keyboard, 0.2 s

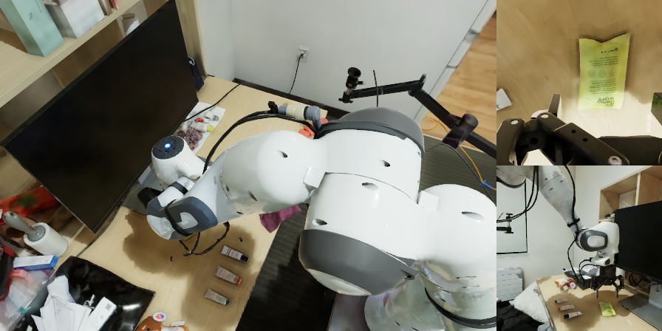R -170 851 410, -1 100 1, -64 -2 77, 88. Camera 921, 0 82 57, 100 0 0

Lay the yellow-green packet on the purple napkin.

-
